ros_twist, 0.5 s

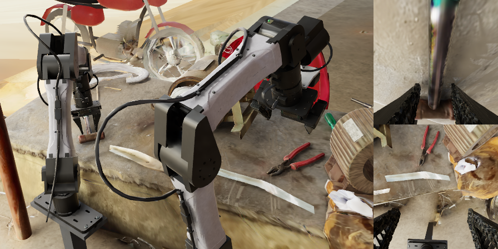R 274 -249 301, 45 2 -89, 1 -100 -2, 94. L 288 435 18, -10 -16 -98, 83 -56 1, 44. Camera -459 -501 757, 69 49 -53, 58 -82 0

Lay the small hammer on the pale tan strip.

right_twist: {linear: {x: 0.000, y: 0.000, z: 0.000}, angular: {x: 0.00, y: 0.00, z: 0.00}}
right_gripper: {position: 0.094}
left_twist: {linear: {x: 0.001, y: 0.002, z: -0.002}, angular: {x: 0.00, y: 0.00, z: 0.01}}
left_gripper: {position: 0.040}
